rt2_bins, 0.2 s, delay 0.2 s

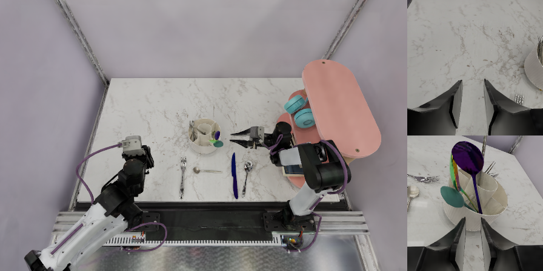R 313 -94 141, 14 99 -1, 91 -13 38, 20. L 233 255 196, 97 8 -22, 9 -99 6, 27. Camera -144 24 956, 50 1 -87, 0 -100 -1

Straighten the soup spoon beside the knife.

0 107 116 109 117 163 106 193 128 128 128 128 128 128 175
